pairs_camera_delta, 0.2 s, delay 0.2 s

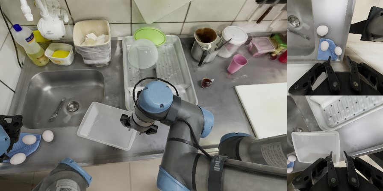R -33 137 652, -21 44 87, 94 34 5, 40. L -490 195 588, -19 62 76, 22 78 -58, 56. Camera 871, 6 -49 -87

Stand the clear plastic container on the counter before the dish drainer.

R: position x=-8 y=+21 z=+41 rotation rx=-0.1 ry=+0.1 rz=+0.0 grip=+1 | L: position x=+0 y=+0 z=+0 rotation rx=+0.0 ry=+0.0 rz=+0.1 grip=-1
